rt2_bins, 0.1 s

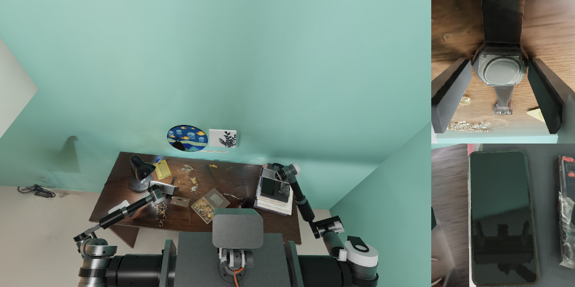R 524 -290 190, 49 -14 -86, -29 -96 0, 82. L 529 313 18, 46 -12 -88, 25 97 0, 36. Camera -102 60 1281, 62 -2 -79, 0 -100 3

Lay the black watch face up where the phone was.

0 128 128 128 128 128 128 0 126 126 133 128 128 128 194
